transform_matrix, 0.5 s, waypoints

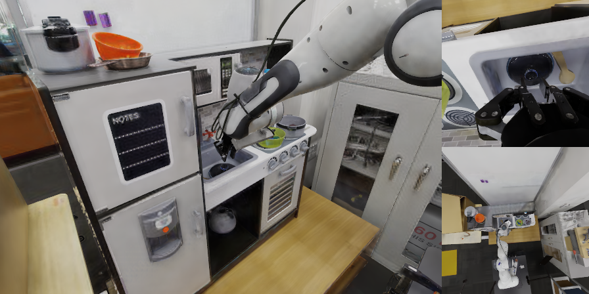R 778 -54 13, 32 -5 -95, 17 98 1, 32. Camera 221 457 469, 67 -57 -48, -66 -75 -3
matrix: -0.933 0.175 0.316 0.778 0.168 0.985 -0.050 -0.054 -0.320 0.006 -0.948 0.013; gripper: 0.032

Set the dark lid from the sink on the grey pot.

matrix: -0.935 0.165 0.316 0.778 0.155 0.986 -0.057 -0.048 -0.321 -0.004 -0.947 0.008; gripper: 0.031
